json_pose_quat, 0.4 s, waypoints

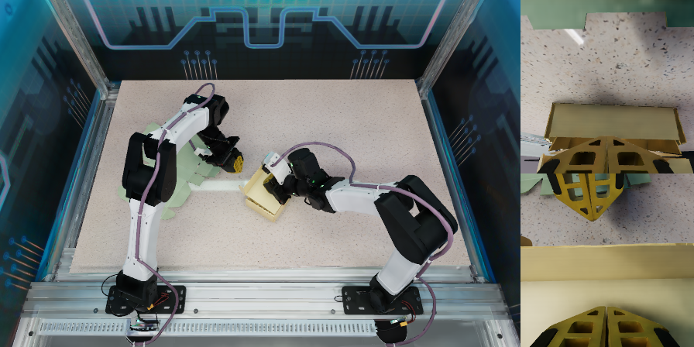R 316 -12 64, 42 65 -63, 83 -56 -2, 0. L 360 76 63, -28 -49 -83, 88 -48 -1, 0. Camera -167 7 946, 50 0 -86, 0 -100 0
{"right": {"position": [0.316, -0.012, 0.064], "rotation": [0.209, -0.798, -0.422, -0.376], "gripper": 0.000}, "left": {"position": [0.360, 0.076, 0.063], "rotation": [0.146, 0.823, 0.487, -0.253], "gripper": 0.000}}

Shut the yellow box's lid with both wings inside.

{"right": {"position": [0.315, -0.017, 0.059], "rotation": [0.198, -0.802, -0.426, -0.368]}, "left": {"rotation": [0.146, 0.822, 0.485, -0.260]}}
